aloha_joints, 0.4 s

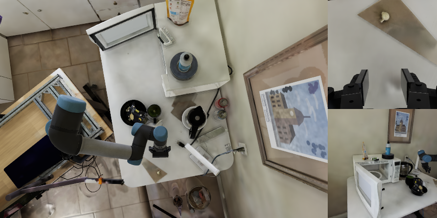R joints -209 -63 100 -133 -119 71, 559 -287 151, -15 -46 -87, -98 21 5, 35. Camera 629 -106 1525, 1 6 -100, 97 -22 0
[-3.641, -1.092, 1.747, -2.329, -2.069, 1.247, 0.41]

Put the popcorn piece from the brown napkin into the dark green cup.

[-3.712, -0.915, 1.699, -2.486, -2.213, 1.354, 0.41]
